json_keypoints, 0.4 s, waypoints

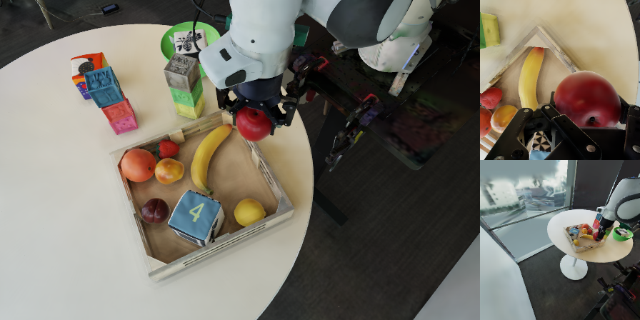R 501 -5 130, 4 2 -100, -52 85 0, 72. Camera 747 234 648, -30 -34 -89, -75 66 0
{"arm": {"points": [496.3, -6.7, 249.5, 524.7, -44.0, 129.8, 476.7, 34.7, 129.4]}}

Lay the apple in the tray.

{"arm": {"points": [565.6, 12.5, 181.8, 578.9, -10.0, 61.9, 552.7, 34.8, 61.8]}}
